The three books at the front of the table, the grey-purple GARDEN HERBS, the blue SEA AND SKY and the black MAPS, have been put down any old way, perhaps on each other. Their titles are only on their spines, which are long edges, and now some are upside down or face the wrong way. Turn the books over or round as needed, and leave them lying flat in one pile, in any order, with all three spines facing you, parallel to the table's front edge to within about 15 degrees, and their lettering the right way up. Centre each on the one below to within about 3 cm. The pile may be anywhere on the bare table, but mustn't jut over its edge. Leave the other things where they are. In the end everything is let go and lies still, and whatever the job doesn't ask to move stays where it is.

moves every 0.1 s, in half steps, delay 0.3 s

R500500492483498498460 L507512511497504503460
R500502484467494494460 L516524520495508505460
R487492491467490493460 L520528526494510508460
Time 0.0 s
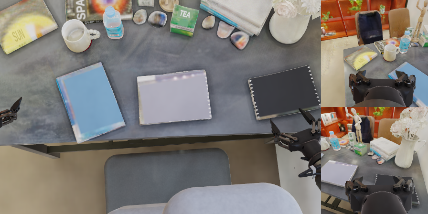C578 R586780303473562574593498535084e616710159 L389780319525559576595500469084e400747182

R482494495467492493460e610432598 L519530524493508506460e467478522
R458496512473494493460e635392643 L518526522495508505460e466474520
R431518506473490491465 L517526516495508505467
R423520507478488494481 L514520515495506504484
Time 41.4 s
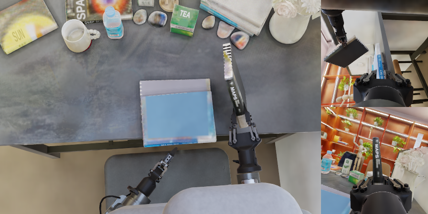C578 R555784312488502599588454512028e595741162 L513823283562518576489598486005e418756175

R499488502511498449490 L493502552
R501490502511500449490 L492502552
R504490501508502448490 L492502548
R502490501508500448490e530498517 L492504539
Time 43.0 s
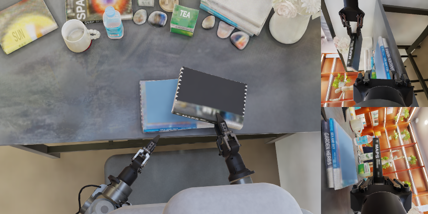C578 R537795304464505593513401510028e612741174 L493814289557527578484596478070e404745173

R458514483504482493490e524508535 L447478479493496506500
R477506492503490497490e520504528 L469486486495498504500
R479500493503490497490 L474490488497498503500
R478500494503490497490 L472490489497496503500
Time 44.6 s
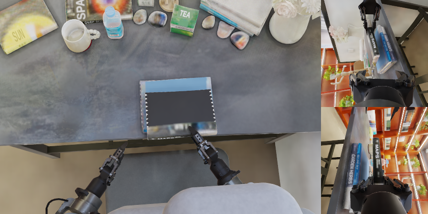C578 R520805297443510581497401510028e618745184 L472803281549537579480593468089e388720172

R501488502 L498504499
R501488502 L498504499
R500492500
R500494500
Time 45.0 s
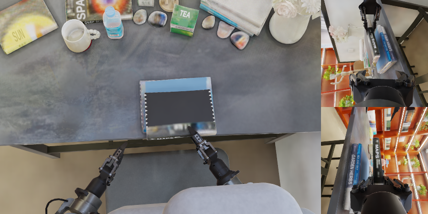C578 R520805297443509581498400510028e618745185 L472803281549538579480593468089e387720172

hold
hold
hold
hold
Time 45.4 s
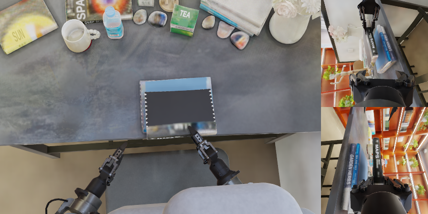C578 R520804297443509581498400509028e618745185 L472804281549538579480593468089e388721172

R494528502496502501490 L526510497503502497460
R490558501494506500490 L555522495507504494460
R493548498494506500490 L542516495503504495460
R496526499e492512508 L541518497503504495460
R499520502e497510513 L558522499507506494460
R500518500499498498540 L571528493508506492467
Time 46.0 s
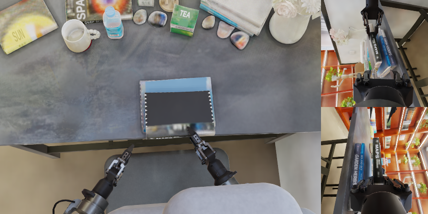C578 R519811297445511583498401512028e615748186 L478807280551535579481594470047e393727170

R499510498499498498540 L569528494509506493484
R499506498503498495540 L569530494507506494500
R501510496502498493535 L567528496507506494500
R509514466500500494522 L556520501507504494500
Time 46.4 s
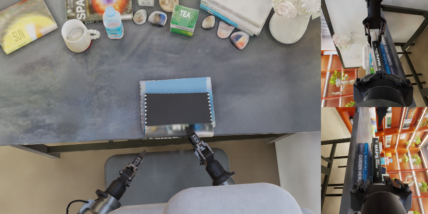C578 R519813298445510583499401511053e614749186 L490812280555528578484596477000e400737169

R518516437499500496511 L545514504505502495500
R519520418495500497500 L539512508503504497500
R541514437493510496500e523460479 L543510513503504497500
R563506456492522494500e520458476 L545506519505502496500
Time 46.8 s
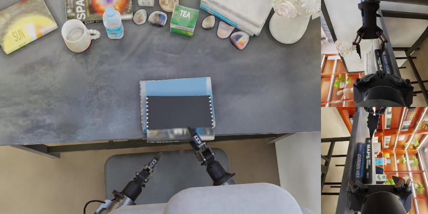C578 R520811293445507583497400507088e616747185 L501816280558523578487597481000e408746170

R540508472493514496500 L530504510
R540508472493514498500 L528504513501502498500
R562500475495522495500 L537504521503504497500
R543508476493516496500 L531500514
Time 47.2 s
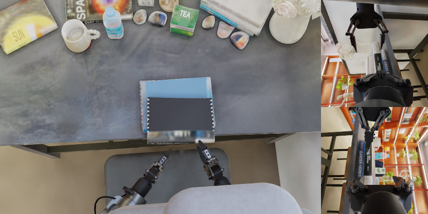C578 R530809285455510589496400509088e618740179 L509818283560520578488598484000e414752172

R543506476493516496500 L511500524
R562498475495524495500 L504498538
R543506476495516497500 L503494532
R514514484493504498500 L497494536
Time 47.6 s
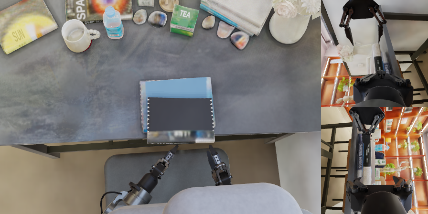C578 R538807283466511593496401510088e618736175 L513819286561519577488598485000e417755174

R506516492e481492476 L498498544
R504516493e476494473 L496494555
R511518493 L497494551
R506516492 L499494540
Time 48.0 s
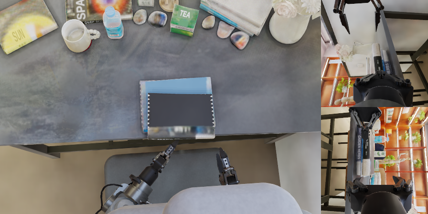C578 R542805280471512595496401511088e616733171 L513819293562519576489598485000e418758178

R502512493 L496496532
R501508496e481498483 L486488494500500500540
R501504498e478498479 L472478460498500501540
R504504499 L473476445496500501540
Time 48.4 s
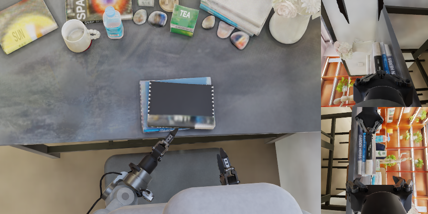C578 R543807280472514595495401513088e614732168 L512818300561519577489598485004e417758180

L478472458497500503540
L480472472497500503540
L483472482496500501535
L486478485496500501520
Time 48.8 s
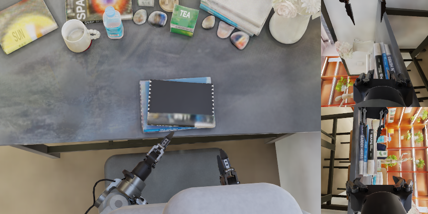C578 R543808279472514595495401513088e613732166 L507815292561522576487598483054e412754177

Re486500487 L490480488498500501508
Re484500488 L493484489
L493488491498500501500
L492490494
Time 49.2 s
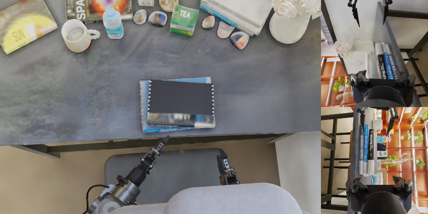C578 R543807279472514595495401513088e612732166 L503811288560525576485597480089e408748174

L494488493
L494490493499500502500
L494490493
L497490497
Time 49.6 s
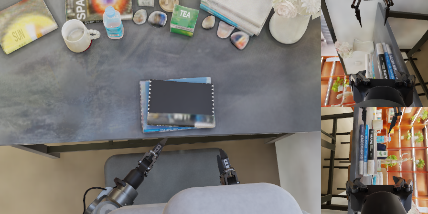C578 R543807279472514595495401513088e611731165 L502810286560526575484597479089e405746173

L500496500
L502496501
L502496501
L502496501
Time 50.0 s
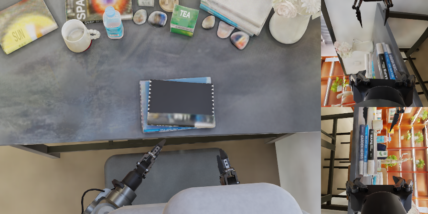C578 R543808279472514595495401513088e610731165 L501809285560527575483596478089e404744172

L502496501
hold
hold
hold
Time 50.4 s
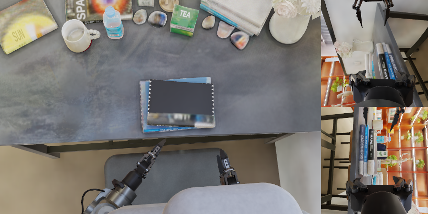C578 R543808279472514595495401513088e610731165 L501809286560527575483596478089e404744172

hold
hold
hold
hold
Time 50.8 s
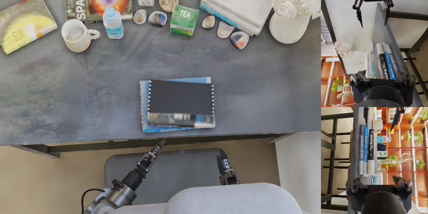C578 R543808279472514595495401513088e610731165 L501809286560527575484596478089e404744172

hold
hold
hold
hold
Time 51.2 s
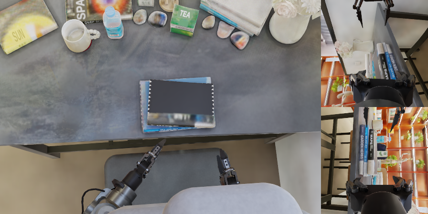C578 R543808279472514595495401513088e610731165 L501809286560527575484596478089e404744172

done
